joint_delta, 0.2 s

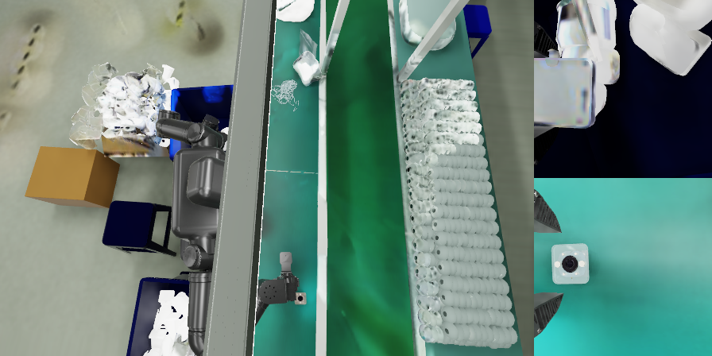R joints 52 -87 -40 -144 4 52 77, 297 -352 474, 0 0 -100, 100 -3 0, 61. L joints 58 27 17 -100 -27 52 -48, -148 516 152, -37 8 -92, -37 -93 7, 64. Camera 221 -245 1792, 2 28 -96, 100 -6 0

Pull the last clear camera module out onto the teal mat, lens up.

R500500500500500500500501 L495500498505500498502459
